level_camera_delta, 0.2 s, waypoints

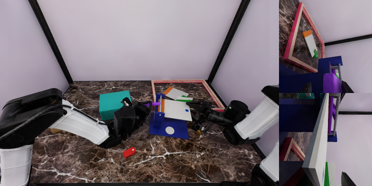R 233 438 403, -86 1 50, -1 -100 0, 44. L 40 432 408, 56 11 82, 23 -97 -3, 42. Camera 581, -1 65 76, 100 1 0

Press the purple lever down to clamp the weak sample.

R535500477496501501501 L500492501502500506501
